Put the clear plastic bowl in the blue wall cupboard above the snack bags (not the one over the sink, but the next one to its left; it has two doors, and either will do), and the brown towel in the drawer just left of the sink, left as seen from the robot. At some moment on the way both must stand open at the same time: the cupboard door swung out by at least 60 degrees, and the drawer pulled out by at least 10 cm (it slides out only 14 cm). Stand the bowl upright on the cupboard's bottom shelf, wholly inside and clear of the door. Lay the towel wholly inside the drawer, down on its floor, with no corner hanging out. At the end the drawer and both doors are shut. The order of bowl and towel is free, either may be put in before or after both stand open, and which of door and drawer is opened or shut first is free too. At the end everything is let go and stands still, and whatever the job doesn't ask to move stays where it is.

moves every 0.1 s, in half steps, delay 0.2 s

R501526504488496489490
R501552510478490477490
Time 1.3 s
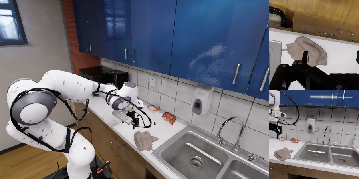C522 R491653453495597524418483554087e410554359

R505576515469488466483
R506592516465486462491
R509598513463486460483
R515598511463486460491
R514598514465488459484
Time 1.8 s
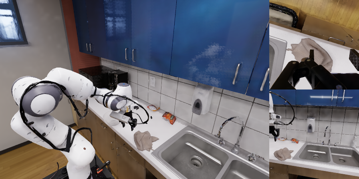C522 R490662456508599509413502549066e412552366

R511598517465490459492
R504600523468490459488
R499600530472492461494
R502576530483494470495
R500574540485496473495
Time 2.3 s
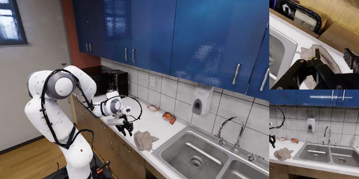C522 R490679458535593487415537537046e417549384

R499576543485498470500
R500570537487498472500
R494578542487500472500
R491582545485502470500
R491578545485502470500
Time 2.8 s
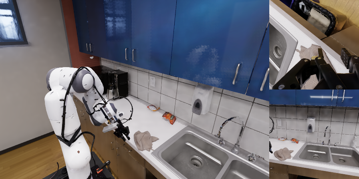C522 R487692462553582479423558527038e431551401

R483586551487502469500
R479590555487500466500
R479588552487500466500
R479592552489502465500
R480594551489502465500
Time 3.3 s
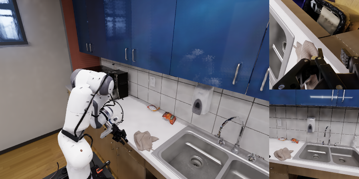C522 R483705469568568472435574520038e448561421

R480592551489502462500
R480592551489502462500
R479592552489502459500
R482590552489500459500
R480588554489500459500
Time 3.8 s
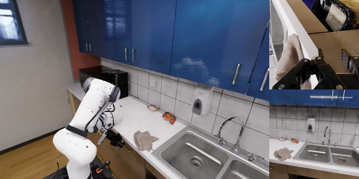C522 R477720477580550468452586514038e452583445

R480588554489500459500
R480586554489500459500
R478578561491502458500
R476572568491502458500
R473564570490504461500
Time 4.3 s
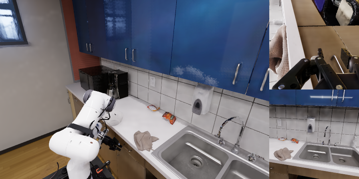C522 R472735485590529466472596507038e441610462

R480546554491504471500
R483526551492506478500
R488508547493508482500
R491494547494508487500
R491490542495508488500
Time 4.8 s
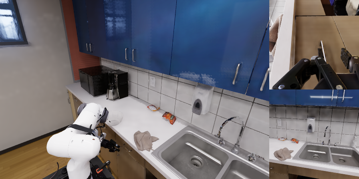C522 R467746495594510467490599503038e427635466

R492492533494506490500
R492494525495504491500
R493494519494504492500
R493494516494504492500
R493492516494504492500e465534490
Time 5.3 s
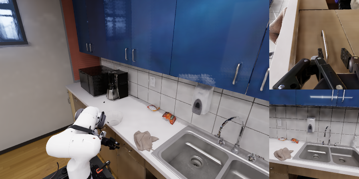C522 R466745503594505466496600502038e422644465

R493492516496504493500e465534490
R495490512496504493500
R495492510
R497494503
R500492497
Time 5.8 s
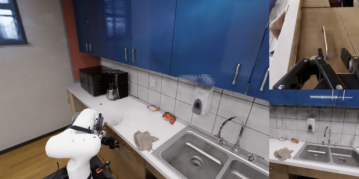C522 R465745506594501465499600501038e418649463

R502492496
R502490496
R500490497
R499494498
R497496500
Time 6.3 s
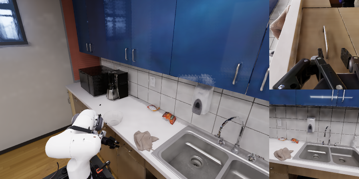C522 R465745506593500464500600501038e417650463

hold
hold
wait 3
R529502494501500502493
R558502490501500502493
R582504485500500503491
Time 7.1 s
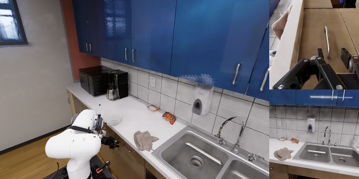C522 R465744506593499464501600500038e417651463

R599508481
R578508486501496507469
R549502495502494506472
R521498503502492506475
R504496507504492505485
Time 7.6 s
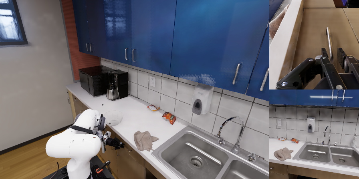C522 R477745503592497461502600498020e422650463

R499498508504490505492
R499498508504492505492
R499498508504492505492
R499498508502492506492
R499498508501494504492
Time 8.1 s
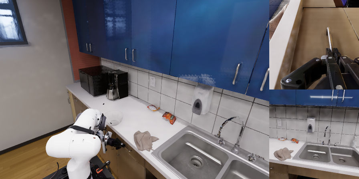C522 R479745503592498461502600499008e424649464

R501498507
R501498507
R485498495
R470498481
R446498462e471472503
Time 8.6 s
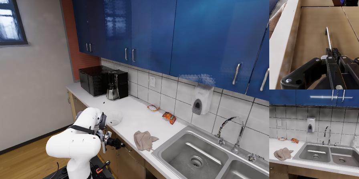C522 R479745503593500463500600500008e424646465

R425496443e463466503
R406496427
R395496416
R413496432
R413496432
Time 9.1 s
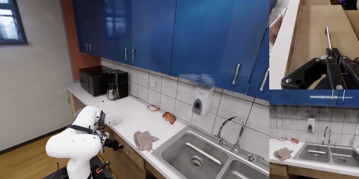C522 R473745498594501465500600501008e422642465

R413496432
R412496431
R411496429e451486495
R417496434e451490495
R425496443
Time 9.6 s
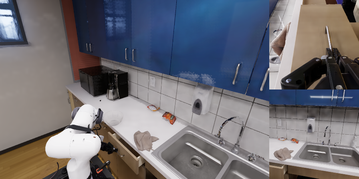C522 R462745488594501466499600501008e418638465

R442496457
R457496471
R466496482499504498522
R470496489499504498522
R450494509499504498522
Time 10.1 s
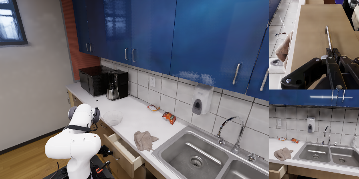C522 R453745481594501466499600501008e412636465

R437496522497506497513
R437466528502504499507
R438438526504504499500
R456402516510500502507e476408494
R471372506514498504505e490362488
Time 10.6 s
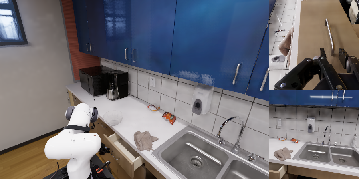C522 R444743487595504469497600505032e409633464

R485352495520496504508
R492346488522494507505
R499348483523492509507
R502350480523492512500
R507354481526490515507
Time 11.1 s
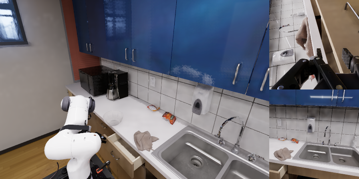C522 R438719496597510477495598518042e407612461

R513358484529488515500
R519358492531486515500e530336396
R524358498531484515500e529346383
R528358502533482514500
R531358505534480515500
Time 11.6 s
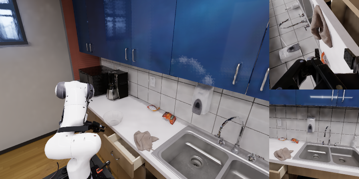C522 R437691498597520488485592536049e411582448

R526402499523486512500
R518446493512492508500
R511486491504498505500
R505510496
R503520500
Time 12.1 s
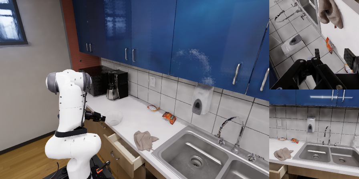C522 R440669499596527502476583550049e415562428

R501518504
R501516507
R499512508
R497510508
R497504508
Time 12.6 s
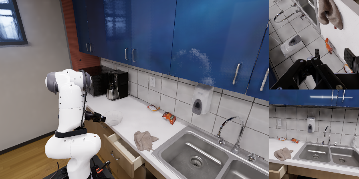C522 R441670498596528503475583550049e415561427

R495502507
R498498504
hold
R500496497
R500496497
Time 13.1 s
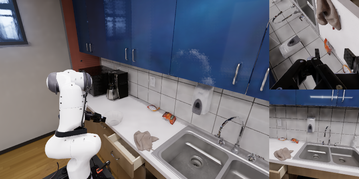C522 R441671499596529502474583549049e415562429

R502496496
R502496496
R502496496
R500496497
R500496497
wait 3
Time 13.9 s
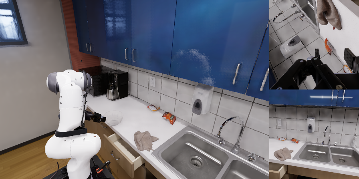C522 R441671499596528502475583550049e415562429

hold
Re500498497
R500500497497504508500e508494494
R502502499496508517500e517488486
R501502502495514531500e526482475
R501500507496518545500e536472462
R497492518498518557500e542464448
R495478531503518566500e545458433
R491460545510516573500e542456420
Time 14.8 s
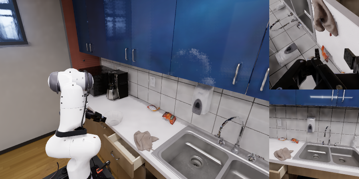C522 R441672499592539494469581549049e418561427

R487442561518512577500e534456410
R487418580528508576500e522458402
R491390597538502573500e507460397
R499360613549498566500e491466397
R511332624559492557500e474472399
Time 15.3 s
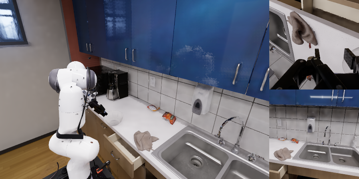C522 R440664509565575490443557559049e425555415

R527304630566488546500e456478406
R545280630573486533500e437486417
R562262626577486519500e419494433
R554322585558490506500e430500455
R564320572556492495500e423506468
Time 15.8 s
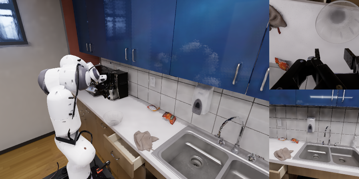C522 R443632534535591524427510568049e422550401

R567312569559492486500e415512483
R585282572567492477500e402520496
R603270562566496467500e395528513
R610280546563502457500e395536531
R608302531555506450500e400542549
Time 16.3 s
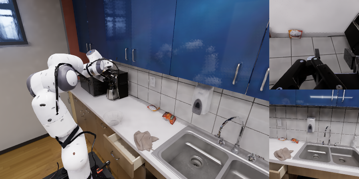C522 R455596550533574559423485562049e410551397

R605326521547510447500e409548562
R601350511541514447500e419552572
R596372505535516449500e431552577
R591392499529516451500e444552576
R580410495525516455500e457550573
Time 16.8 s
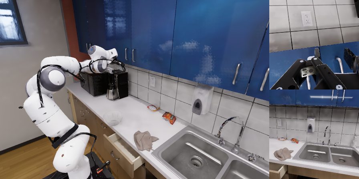C522 R474564556549541577420487558049e397557404

R567424493519516460500e466544565
R553436491517514467500e474538553
R535446494513510476500e481528540
R519454494511506482500e485520526
R507458496509504489500
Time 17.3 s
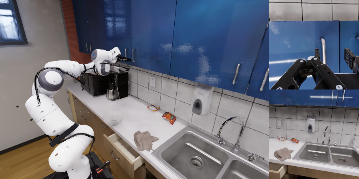C522 R488555556562521575423499564049e391563415

R500460497509502492500
R500460497509502492500
R500462497510502494500
R503464497509502495500
R503470497506502495500
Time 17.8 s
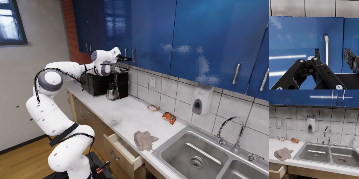C522 R489554556564518575424501565049e390565417

R502480499505502496500
R500488497
R500496497
hold
hold
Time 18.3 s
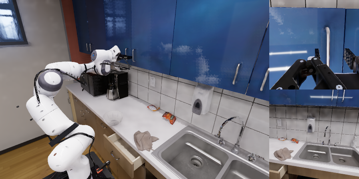C522 R490549556565514575424500566049e389566418

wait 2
R517504517500500500491
R529504531500500500491
R531504537500500500493
R531500539501498502490
R525496539501498502490
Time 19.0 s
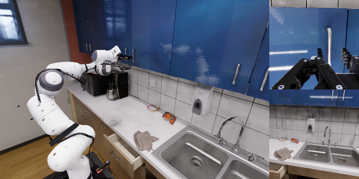C522 R492550557566514574425501566040e390567420

R518494537503496503492
R513492534
R510492531503496503500
R506490526503496503500
R505490525503496503500
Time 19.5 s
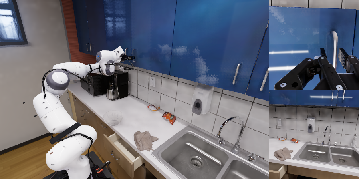C522 R498552562567514573426502567030e395568426

R504490523504496505500
R501490520502496506500
R500490518501496504500
R497490515501496504500
R496492514501496504470
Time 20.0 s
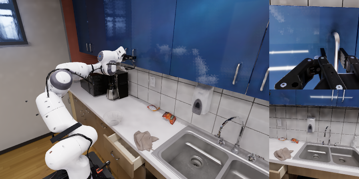C522 R500552565567513573426502567030e397569429

R493492511501496504470
R492492509501496504474
R498492504501496504483
R507492499501498504491
R507492499501498504491
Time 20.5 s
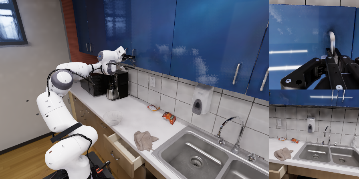C522 R499551567566513574425502566009e398569430

R506492500501498504491
R504492499
R506492498
R506492498
R506492498
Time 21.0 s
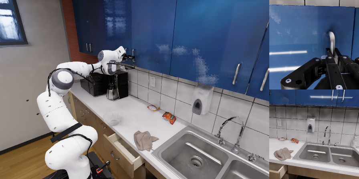C522 R499551567565514575425501566009e398568429

R506492498
R506492498
R506492498
R506492498
R506492498
R506492498
R506492498
R506492498
R506492498
R506492498
R506492498
R506492498
R506492498
R487492479501498502491
R469492461500496503491
R450492438500492503491
R436492418498490501491
R429492408500488500491
R448492426502490499491
R451492424503490497491
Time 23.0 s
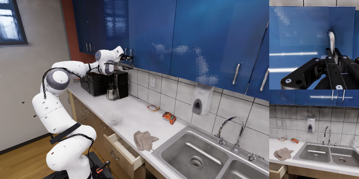C522 R493551561563516576423500564009e395565422

R452492420502492496491
R448492408502492496491
R457492419502494496491
R457492413503494497491
R461492407505494496491
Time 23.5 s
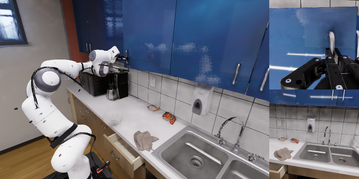C522 R484552549558518579420500559009e391560406

R456492396505492496491
R463492408505494496491
R465492401505496496491
R467492394503496497491
R467492381503496497491
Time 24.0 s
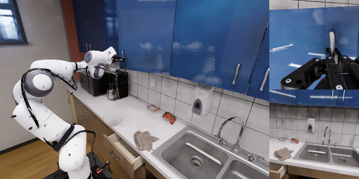C522 R478552537554518582416499555009e390558390

R473492394
R475492387503496497491
R478492382503496497491
R480492372502494499491
R485492387
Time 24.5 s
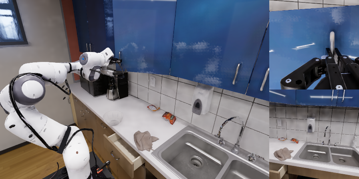C522 R473552523550518585414500551009e389559375

R489492383502496499491
R493492377502496499491
R496492369502494499491
R499492385503494500491
R504492381504494499491
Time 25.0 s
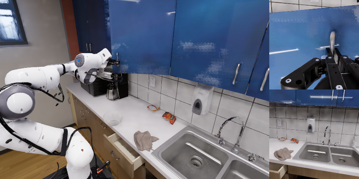C522 R471552509547519586412500548009e388563359

R510492379504494499491
R512492372504492499491
R513492389504494499491
R519492387504494499491
R523492386504494499491
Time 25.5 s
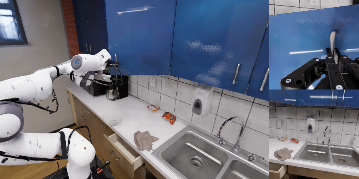C522 R470552493543520588410500543009e387571345

R528492379504494499491
R527492396504494499491
R533492393506494498491
R537492395506494498491
R542492388503492497491
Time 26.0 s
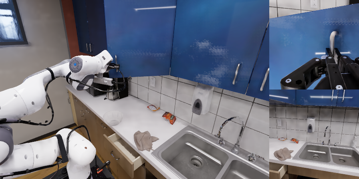C522 R473551477539521590408500539009e385582334

R537492408506494498491
R543492406506494498491
R547492407506494498491
R553492402503494497491
R546492416503496497491
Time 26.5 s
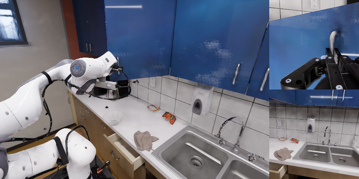C522 R478551462534521592406500535009e385591327

R552492416503496497491
R556492418502494499491
R562494413502492499491
R551494433
R555494435502494499491
